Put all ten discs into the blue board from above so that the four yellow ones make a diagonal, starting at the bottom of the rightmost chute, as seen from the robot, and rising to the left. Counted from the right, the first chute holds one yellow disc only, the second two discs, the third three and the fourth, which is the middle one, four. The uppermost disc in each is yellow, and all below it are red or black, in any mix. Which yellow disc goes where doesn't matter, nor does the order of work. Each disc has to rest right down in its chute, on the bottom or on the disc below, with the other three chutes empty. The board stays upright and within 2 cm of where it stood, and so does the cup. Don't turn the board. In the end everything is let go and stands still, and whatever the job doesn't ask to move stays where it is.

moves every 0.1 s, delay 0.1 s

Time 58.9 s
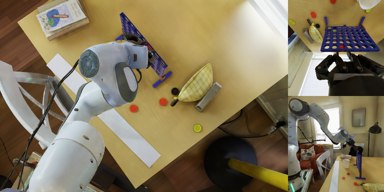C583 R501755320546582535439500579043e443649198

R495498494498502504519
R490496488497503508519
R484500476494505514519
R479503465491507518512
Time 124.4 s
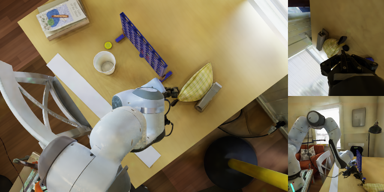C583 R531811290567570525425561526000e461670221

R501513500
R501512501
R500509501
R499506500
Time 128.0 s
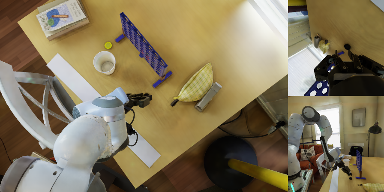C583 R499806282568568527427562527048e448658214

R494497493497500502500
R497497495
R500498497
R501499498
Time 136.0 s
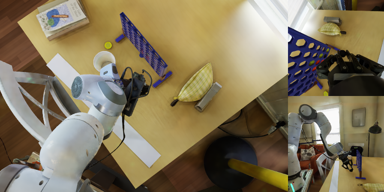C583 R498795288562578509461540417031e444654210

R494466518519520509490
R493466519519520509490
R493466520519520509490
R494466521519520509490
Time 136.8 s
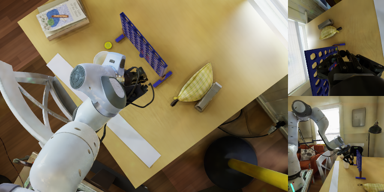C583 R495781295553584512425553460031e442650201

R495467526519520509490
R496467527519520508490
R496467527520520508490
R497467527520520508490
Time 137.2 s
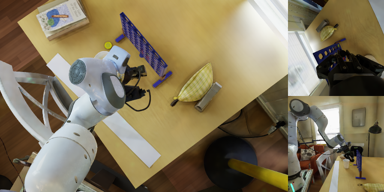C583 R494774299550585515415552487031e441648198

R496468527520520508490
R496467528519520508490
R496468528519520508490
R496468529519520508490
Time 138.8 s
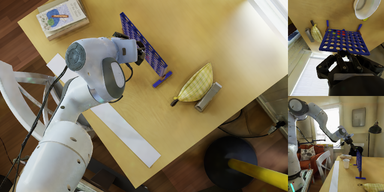C583 R493752320546583531434508575031e440648197

R507496524508505502490
R506496522506503501490
R506496521505502500490
R506496520504501500490
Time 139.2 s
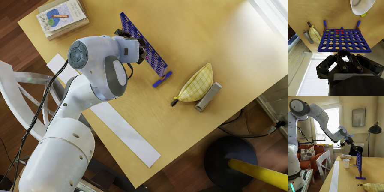C583 R494753322545583532439503579031e441648199

R505495519504500499490
R504494517504499499490
R503494516503498499490
R503493515503498498490
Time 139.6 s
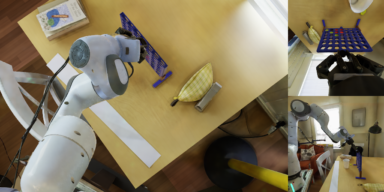C583 R495753323545583532441501581031e441649200

R503493515502498498490
R503493515502498498490
R502494513502498498490
R502497509
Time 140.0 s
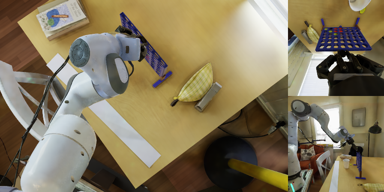C583 R495752325546582534440500580031e441649201

R502499505
hold
hold
hold
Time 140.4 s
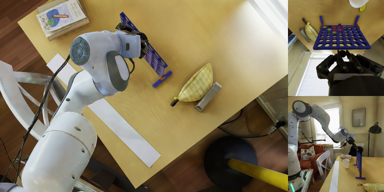C583 R496752327546582535439500579031e441650202

R499499498
R499499498
R499499498
R499499498
R499499498
R499499498
R499499498
R498502498
R498505498499500501490
R498507498
R499509498
R499510498
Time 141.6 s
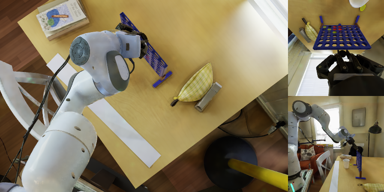C583 R496752327546581535439501580031e441650202

R499511499
R499509500
R500508500
R500506500
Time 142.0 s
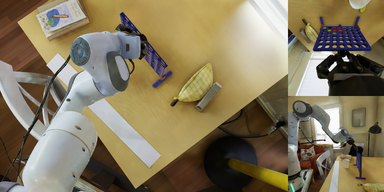C583 R496754327546582534439501580031e441650202

R500505500
R500505500
R500505500
R500505500
R500504500
R501503500
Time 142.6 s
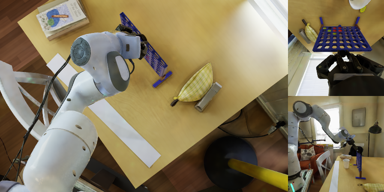C583 R496755327546582534439501579031e441650203

hold
hold
hold
R500499500500500500517
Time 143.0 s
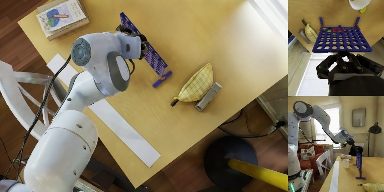C583 R496755327546582534439501579031e442651203

R500499500500500500517
R501499500500500500517
R501500500500500500508
R496497498498497499518
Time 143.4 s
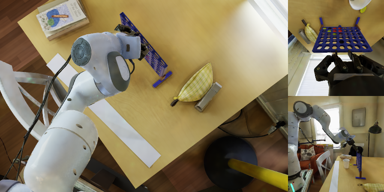C583 R496755327546582534439501579048e442651203

R492495496496493499518
R484494495491487498516
R476494494487482498507
R469497495484479498500
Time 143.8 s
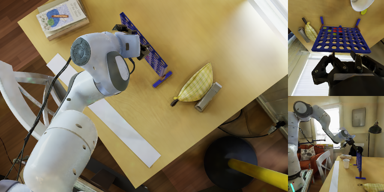C583 R494755327545583535434504575066e441651203

R466499494482478497500
R465503496481478497500
R466505498481477497500
R468508501481477497500
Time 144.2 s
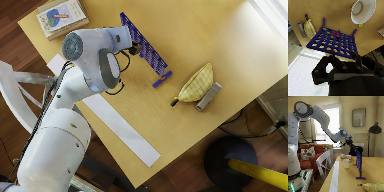C583 R485757328540586532420516558066e440650203

R470511504481477497500
R472515507481478497500
R472518509481478497500
R472520511481477498500
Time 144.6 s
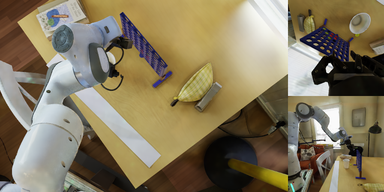C583 R476760329537589526410527535066e439651205

R472520512480477498500
R473521512480477498500
R473521513480477498500
R473522513481477498500
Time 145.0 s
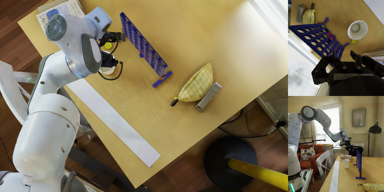C583 R469766331535591520406534509066e439655211

R473523513481477498500
R473524513481478498500
R474524512480478498500
R476525512480477498500
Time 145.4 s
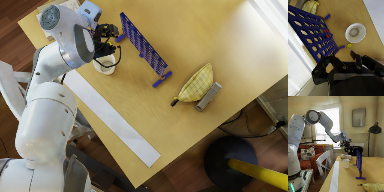C583 R462773334535593513409537483066e439660218

R477525513480477498500
R479526513481477498500
R480526512481477497500
R482527512481477497500
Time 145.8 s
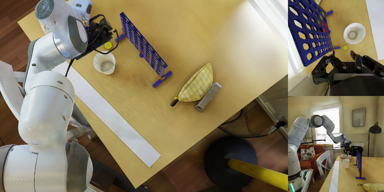C583 R457781337535594505416534457066e438667226

R484528512481476496500
R487529511481476496500
R489529511481476496500
R492530509481477496500
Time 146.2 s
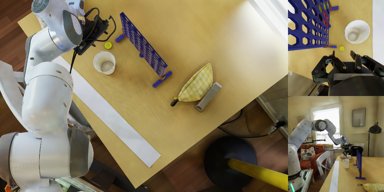C583 R453790339538593498430527434066e437675233

R493530509481477497500
R496530507481477497500
R499530506482476497500
R502529504483478497500
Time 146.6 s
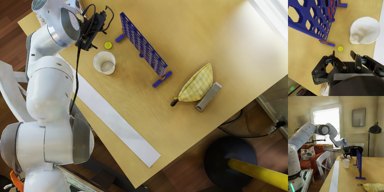C583 R452800340542590492447517417066e436684240

R505528502483479497500
R503517502487486497500
R505514502490489498500
R505511501492492498500
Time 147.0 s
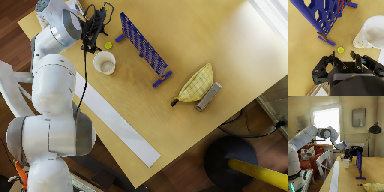C583 R454809340546588489464507407066e436692243

R505508500493493498500
R506507499494495499500
R507506499496497499500
R507505499497498499500
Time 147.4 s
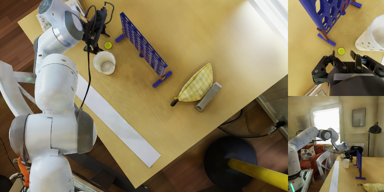C583 R455813339547587488469503405066e436695245

R507504499497498499500
R506504500
R504504501
R502503502
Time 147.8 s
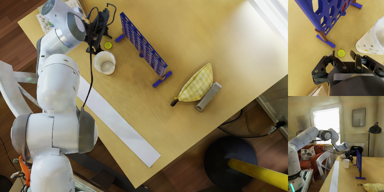C583 R458815338548587486469502405066e437696245

R500503503
R499503504
R499502504
R499501505
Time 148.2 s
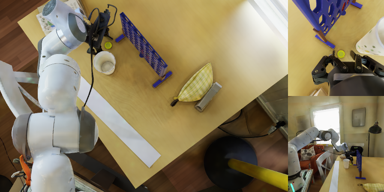C583 R458816338548587486469502405066e437697245

R499500505
R499499505
R499499505
R499499505
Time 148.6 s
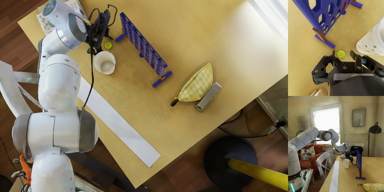C583 R458817338548587486469502405066e437697245

R498499504
R498499502
R498500501
hold
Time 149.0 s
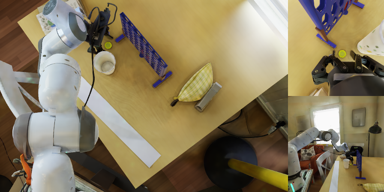C583 R458817339548587486471501404066e437698246

hold
R500499498
R500499498
R501498498
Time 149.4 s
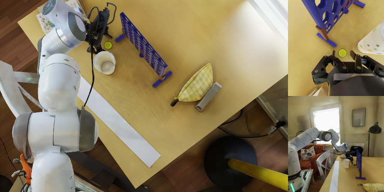C583 R458817339548587487471501404066e436698246

R501498498
R500498498
R500499498
R499499498
R499499498
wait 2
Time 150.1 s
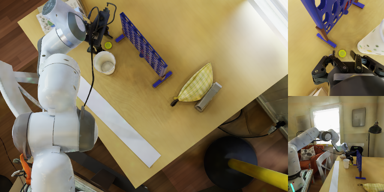C583 R458817339548586486471501404066e436698246

hold
R500499499500501501460
R500499499500501501460
R500499499500501501460
R500499499500500500463
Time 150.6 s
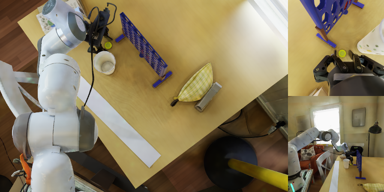C583 R458817339548587486470501405050e436698246

R500499499500500500473
R500500499500500500482
R500500498500500500487
R499500499500500500487
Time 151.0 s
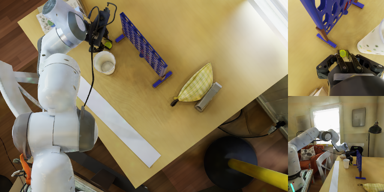C583 R458816339548587486470501405030e436698246

R495495500500500500487
R490490501
R479478504
R470467506
R460452506
R455442503
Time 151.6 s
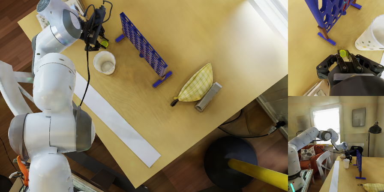C583 R453811340548586486470501405030e434696245

R464437488
R476436473
R496449460
R511461452
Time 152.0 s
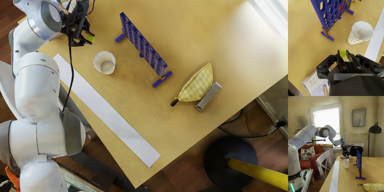C583 R442794339548587486471501404030e430687241

R520472447
R516483458
R516488460503501502490
R515490461504500502490
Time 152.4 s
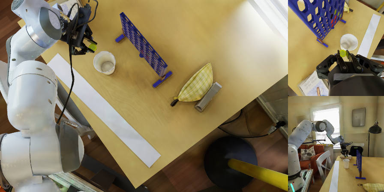C583 R447785327549585483470498405030e432673233

R518490458504500502490
R513492467504500502490
R515491466504500502490
R517492465504500502490
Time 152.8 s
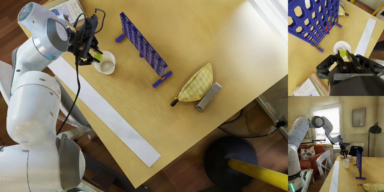C583 R453782316549585482470498405030e434665225

R520492462504499502490
R516494470504499501490
R518494468505499501490
R520495467504498501490
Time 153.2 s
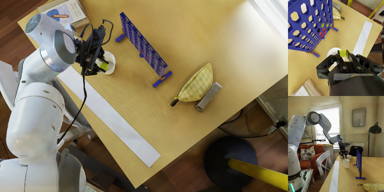C583 R459781306548586482468498405030e436659218

R524495464504498501490
R520495472504497501490
R522496471504496500490
R523497470504496500490
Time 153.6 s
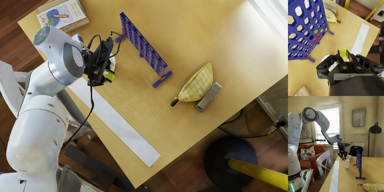C583 R465780296547586481467498406030e437654211

R526499466504496500490
R522499474504496500490
R523502473504496499490
R523505472504495499490
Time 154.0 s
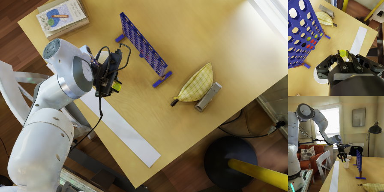C583 R472781286546587481466498406030e438651204

R526509469504495499490
R520507476504495500490
R519513477504496500490
R517519479504496500490
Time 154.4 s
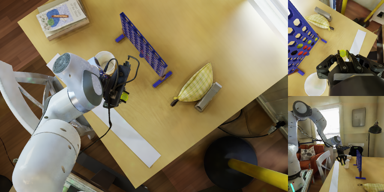C583 R478784277547586481467498406030e439649200

R518526477504496499490
R514522484504497499490
R510528489504497500490
R506536495504498500490
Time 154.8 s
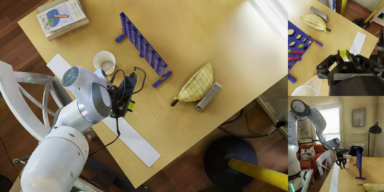C583 R484790268547586482468498405030e440649199

R506545497504498500490
R504540499504498500490
R502541502504498501490
R501538506504498501490
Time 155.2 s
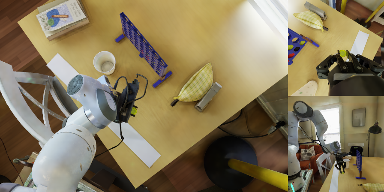C583 R486800264548586483469498405030e443651204

R500535508504498501490
R500532509504498501490
R500528511504499501490
R500525512504499501490
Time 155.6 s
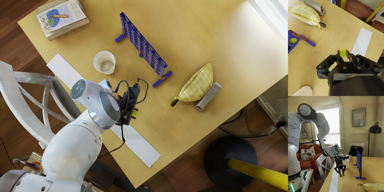C583 R486807263548586483469498405030e445654208

R499521513504498501490
R499519513504498501490
R498517513504498501490
R498517512503498501490
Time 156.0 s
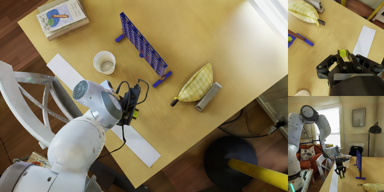C583 R486811263548586483469498405030e447656212

R498517512503498501490
R498516512504498501490
R498513512504498501490
R497511512504498501490
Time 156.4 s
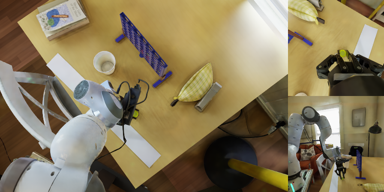C583 R487814263548586482468498405030e448658214

R497509512504498501490
R497508512504498501490
R497507512504498501490
R497507512504498501490
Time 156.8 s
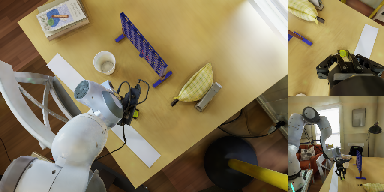C583 R487815263548586483469498405030e448659214

R497507509503498501490
R498505506
R499503503
hold
